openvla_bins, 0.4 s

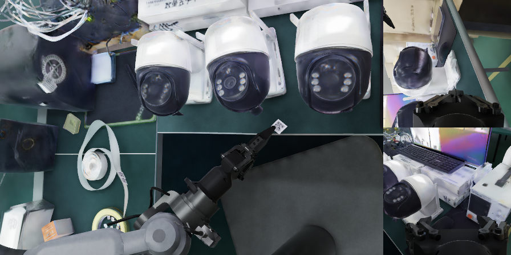R 354 -100 388, -17 -55 82, 67 -67 -31, 89. L 151 4 647, 72 -69 7, 24 34 91, 0. Camera 693, -49 -6 -87

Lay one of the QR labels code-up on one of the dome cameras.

128 128 128 128 128 128 255 144 120 122 131 130 127 0
